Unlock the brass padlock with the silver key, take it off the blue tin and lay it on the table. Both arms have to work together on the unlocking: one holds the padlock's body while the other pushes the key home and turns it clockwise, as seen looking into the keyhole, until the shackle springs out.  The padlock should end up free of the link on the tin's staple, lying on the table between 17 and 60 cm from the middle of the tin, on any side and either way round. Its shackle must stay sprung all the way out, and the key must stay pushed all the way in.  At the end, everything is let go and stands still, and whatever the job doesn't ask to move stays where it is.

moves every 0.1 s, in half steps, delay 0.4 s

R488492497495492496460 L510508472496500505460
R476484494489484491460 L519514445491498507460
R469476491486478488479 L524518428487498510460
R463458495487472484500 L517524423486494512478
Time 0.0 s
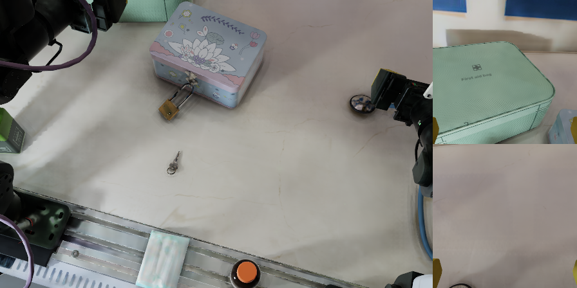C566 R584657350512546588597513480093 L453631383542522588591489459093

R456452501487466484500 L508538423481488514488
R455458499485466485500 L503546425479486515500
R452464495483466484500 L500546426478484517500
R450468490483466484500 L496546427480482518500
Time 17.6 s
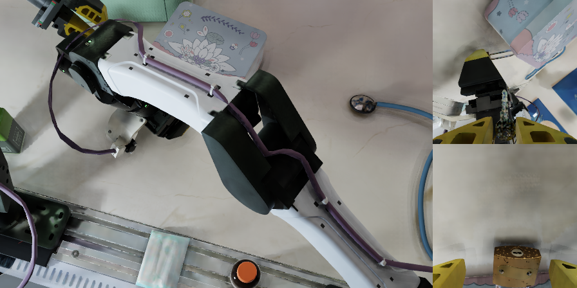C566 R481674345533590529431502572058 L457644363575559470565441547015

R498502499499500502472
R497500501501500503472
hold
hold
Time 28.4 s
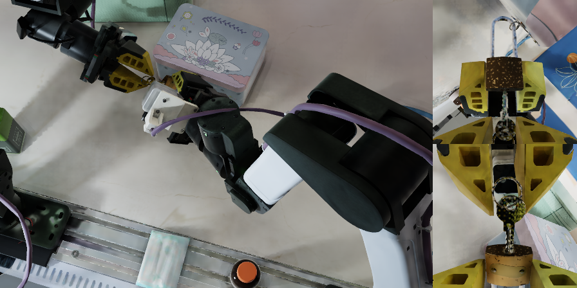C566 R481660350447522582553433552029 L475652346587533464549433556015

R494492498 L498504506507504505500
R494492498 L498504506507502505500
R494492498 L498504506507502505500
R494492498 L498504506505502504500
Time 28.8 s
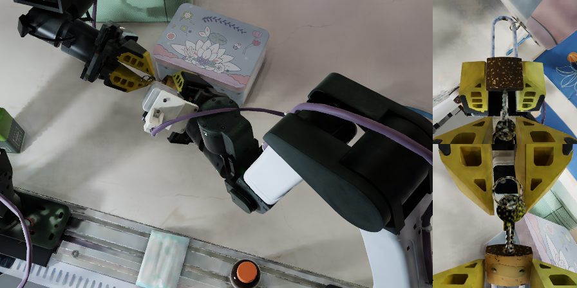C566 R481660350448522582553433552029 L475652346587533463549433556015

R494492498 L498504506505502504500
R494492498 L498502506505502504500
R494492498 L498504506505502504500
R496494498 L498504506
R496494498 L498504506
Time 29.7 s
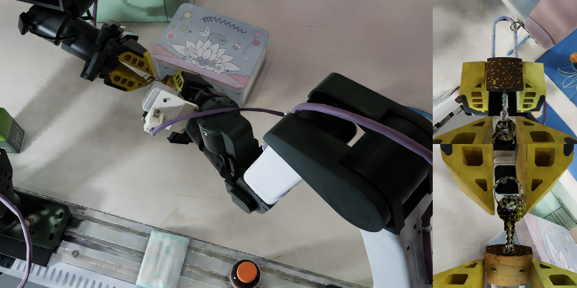C566 R481660350447522582553433552029 L475652347586534462550434556015

R496496498 L498506504
R496496498 L498504504
R496496498 L498504504
R496496498 L498504504
R496496498 L495504507506500502500
R496496498 L494504508507500503500
R496494498 L496504509507500503500
R496494498 L497506507507500503500
R498494499 L499508508507500503500
R498494499 L499508508507500503500
R498494499 L499508508506500502500
R498494499 L499508508506500502500
R498494499 L499508508506500502500
R498496499 L499508508506500502500
R498496499 L499508508506500502500
R498496499 L499508508506500502500
R498496499 L499508508506500502500
R498494499 L499508508506500502500
R498496499 L499508508506500502500
R498496499 L499508508506500502500
R498496499 L499508508506500502500
R498494499 L499508508506500502500
R498496499 L499508508506500502500
R498496499 L496506509507500503500
R498494499 L495506511507498503500
R498494499 L495508511507498503500
R497494501 L497508512507498503500
R499494502 L499510513507498503500
R499494502 L501512513508498501500
R499494502 L499512513510500502500
R499494502 L499510513510500502500
R499494502 L499510513510500502500
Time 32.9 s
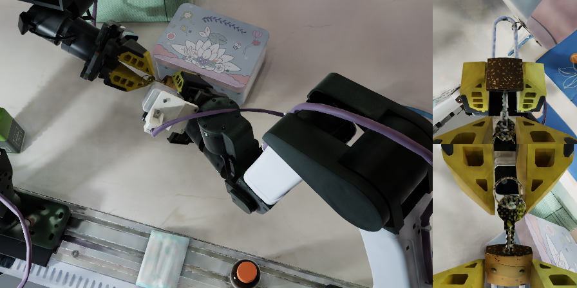C566 R481660350447522582553433552029 L475652346586534462551434556015

R499494502 L499510513510500502500
R499494502 L499510513510500502500
R499496502 L499510513510500502500
R499496502 L499510513510500502500
R499496502 L499510513510500502500
R499494502 L501510513510500502500
R499494502 L499510513510500502500
R499496502 L499510513510500502500
R500496500 L499510513510500502500
R500494500 L499510513510500502500
R500496500 L498510514513498501500
R498496499 L496510516513498499500
R500496500 L498512516513498499500
R499496502 L498512516513498499500
R499496502 L500514515513498499500
R499496502 L500516515513498499500
R499496502 L500514515513498499500
R499494502 L500514515513498499500
R497494501 L500514515513498499500
R497496501 L500514515513498499500
R499496502 L500514515513498499500
R499496502 L500514515513498499500
R499496502 L500514515513498499500
R497496501 L500514515513498499500
R499496502 L500514515513498499500
R500496500 L500514515513498499500
R498496499 L500514515513498499500
R497496501 L500514515513498499500
R499494502 L500514515513498499500
R499494502 L498514516516498498500
R497496501 L497514518519498497500
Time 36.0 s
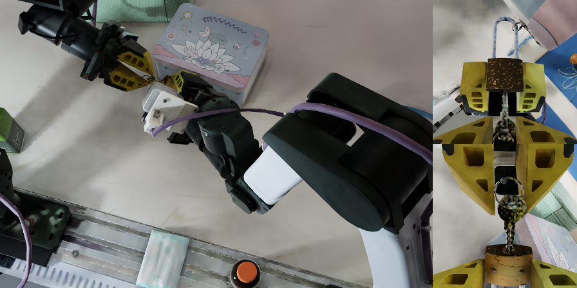C566 R481660350447522582553433552029 L475652347586535462551435556015

R498496499 L497514518519498497500
R500496500 L499516517519498497500
R499496502 L501518518519498497500
R497494501 L501518518519498497500
R497494501 L500516520518498499500
R497492501 L501516518516498498500
R497492501 L501514518516498498500
R497492501 L501514518516498498500
R497492501 L501514518516498498500
R497492501 L501514518516498498500
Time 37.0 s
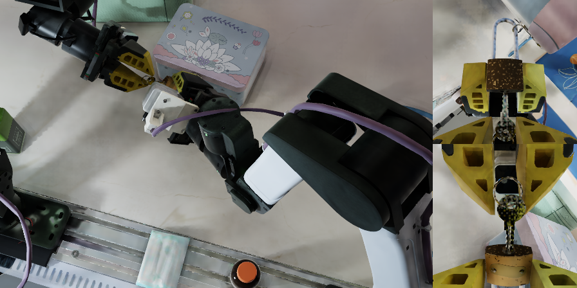C566 R481660350447522582553433552029 L475652347586535463551434556015

R497492501 L501514518516498498500
R497492501 L501514518516498498500
R497492501 L501514518516498498500
R497492501 L501514518516498498500
R497492501 L501514518516498498500
R497492501 L501514518516498498500
R498492499 L501514518516498498500
R497492501 L499510513514500497500
R497492501 L496506509512500498500
R497492501 L495502507508500497500
R497492501 L493498501505500498500
R496492500 L490494498501500498500
R498492499 L488490497
R497492501 L490490498
R499494502 L494492500
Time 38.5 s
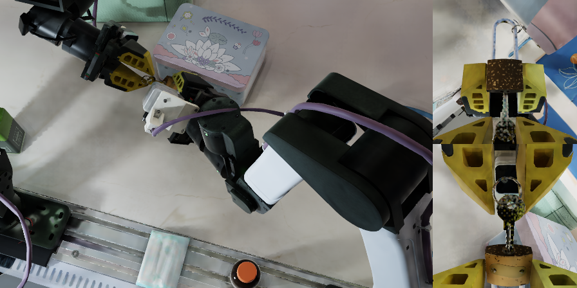C566 R481660350447522582553433552029 L475652347586535463551433555015

R501496503 L496494500
R503496503 L496494500
R503496503 L496494500
R503496503 L496494500
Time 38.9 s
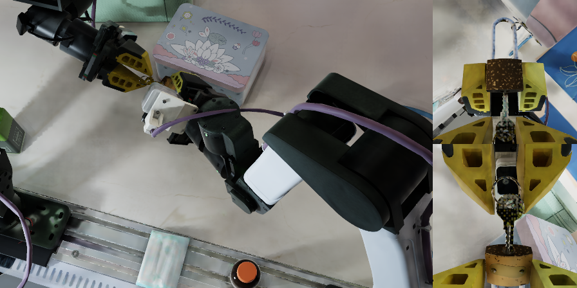C566 R480660350446522581553433553029 L474652346586534462550432554015

R503496503 L496494500
R503496503 L496494500
R503496503 L496494500
R501496503 L496494500
R501496503 L496494500
R501496503 L496494500
R503496503 L496494500
R503496503 L497496503
R501496503 L495498507499496502500
R501496503 L497500507
R501496503 L498502510
R501496503 L498504510
R501496503 L500506511
R501496503 L502508512
R501496503 L502508510
R501496503 L502508510
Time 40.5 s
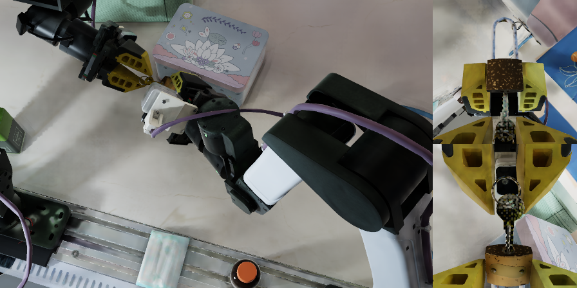C566 R480660350446522582553433552029 L474652346586534462551433554015

R501496503 L502508510
R501496503 L502508510
L502508510
L502508510
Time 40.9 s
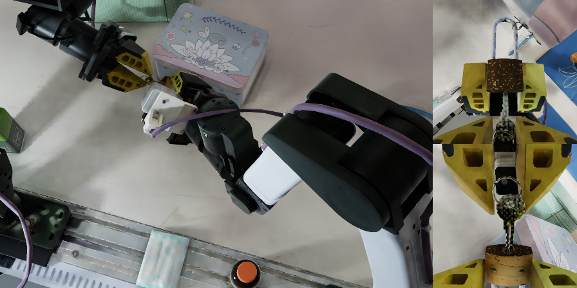C566 R480660350446522582553433552029 L474652346586534462551434555015

L502508510
L502508510
L502508510
L502508510
L502508510
L502508510
L502508510
L502508510
L501506509
L500506511
L499506513
L499506513
R504506500 L497504507
R504508500 L497504507
R504508500 L499506508
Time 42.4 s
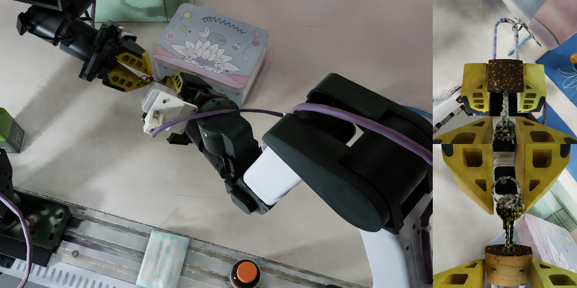C566 R480659350446521582553433552029 L474652347586535463550434555015

R504506500 L501506507
R504506500 L502508505
R504506500 L502508505
R504506500 L502508505
R504506500 L502508505
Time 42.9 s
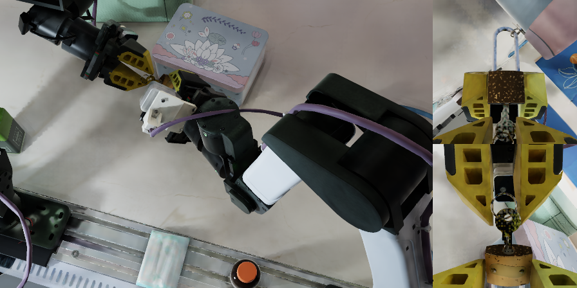C566 R479658350446520582553433552029 L475653347586534463550433555015

R504506500 L502508505
R504506500 L502506505
R504506500 L500506504
R504506500 L500506504
R504506500 L500506504
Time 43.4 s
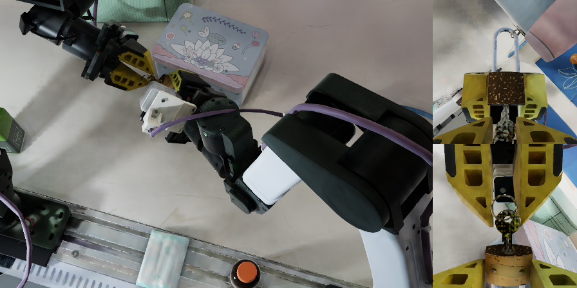C566 R480658350446520582553433552029 L475653348586534463550433555015

R503506499 L500506504
R503506499 L500506504
R503506499 L498506504
R503504499 L498504504
R501504498 L499504502
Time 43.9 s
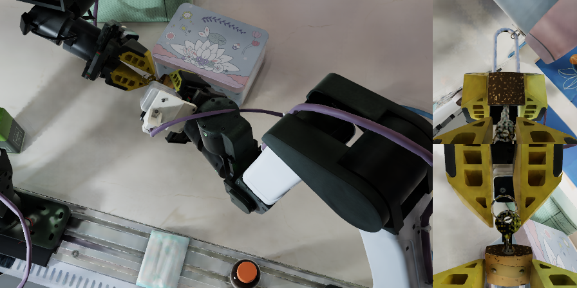C566 R480658350446520582554433552029 L475653348586535463550434555015

L498504504
R503504499 L499504502
L498504504
L499504502
L499504502
L499504502
L497504501
R499502497 L502504501502500505500
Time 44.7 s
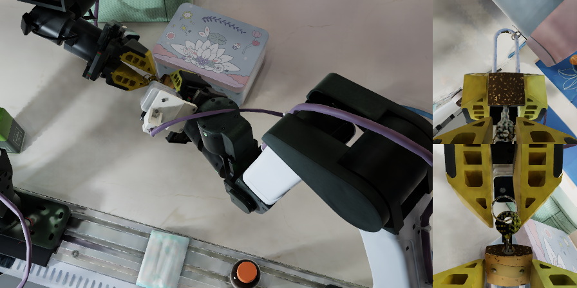C566 R480659350446520582553433552029 L475653348586535463550434555015

R497500497502498501490 L504506500503500508500
R493496495502496501490 L505510504503500508500
R486488492505494504490 L504512506503498508500
R484486491505492504490 L502510505504498506500
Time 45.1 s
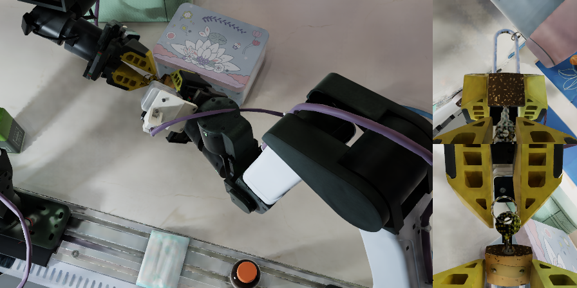C566 R480659350447520582554433552029 L476653348586535463551434555015

R482486490505492504490 L500508504504498506500
R480486492505492504490 L498506504507498505500
R480484492505492504490 L497504503507500505500
R480484492507492505490 L497504503507500503500
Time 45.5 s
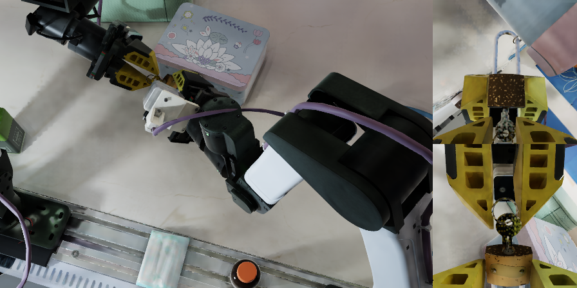C566 R481659350447521582554433551029 L477654348586536463551435556015

R480482492507492505490 L497502503507500503500
R480482492507492505490 L497502503507500503500
R480484492507492505490 L495502502507500503500
R482484492505492504490 L495502502507500503500
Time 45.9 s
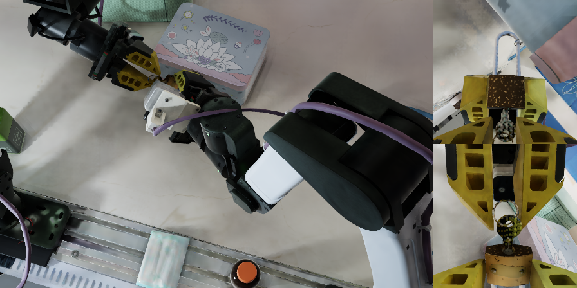C566 R481660350448522582553433551029 L477655348586536463552436557015

R482484492504492506490 L495502502507500503500
R482484492504492506490 L497502501507500503500
R483484493504494506490 L497502501507500503500
R483484493504494506490 L497502503507500503500
R483484493504494506490 L497502503509500504500
R484484496504494506490 L496502505510500502500
R488486497505496504490 L496502505510500502500
R488486497505496504490 L496500505510500502500
R488486497504496506490 L497500503510502502500
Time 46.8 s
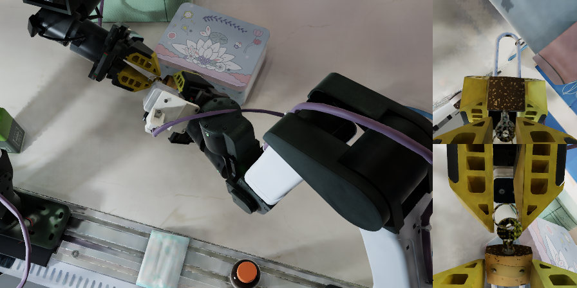C566 R481659350447521582553433552029 L477655348585536463552437557015

R488486497504496506490 L497500503510502502500
R488486497504496506490 L497500503510502502500
R488486497505496504490 L496500505510500502500
R488486497505496504490 L496500505510500502500
R488486497505496504490 L497500503510500502500
R488486497504496506490 L497500503510502502500
R488486497504496506490 L497500503510502502500
R488486497504496506490 L498502506513502501500
R488486497504496506490 L498502506514504502500
R488484497504494506490 L500504506514504502500
R486484496504494506490 L499504508514504502500
R486484496504494506490 L498504510514504502500
R486484496504494506490 L498504510514502502500
R486484496504494506490 L498504510514502502500
R486484496504494506490 L498504510514502502500
R486484496504494506490 L498504510514502502500
R486482496506494507490 L498504510514502502500
R486484496504494506490 L498504510514502502500
R486484496504494506490 L498504510514502502500
R486484496504494506490 L498504510514502502500
R486484496504494506490 L498504510514502502500
R486484496504494506490 L498504510514502502500
R486482496506494507490 L498504510514502502500
R486484496504494506490 L498504510514502502500
R486484496504494506490 L498504510524514506500
R486484496504494506490 L498504510534524508500
R486484496504494506490 L498504510543534511500
R486484496504494506490 L498504510545538512500
R488484497504494506490 L498504510547540513500
R486484496504494506490 L498506510547540513500
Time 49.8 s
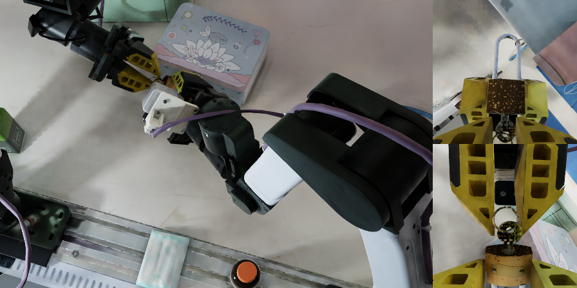C566 R481659350447521582553433552029 L477655348584538462553436555015

R486484496504494506490 L498506510545540512500
R486484496504494506490 L498506510546542510500
R488484497504496506490 L498506510546542510500
R488484497504496506490 L498506510546542510500
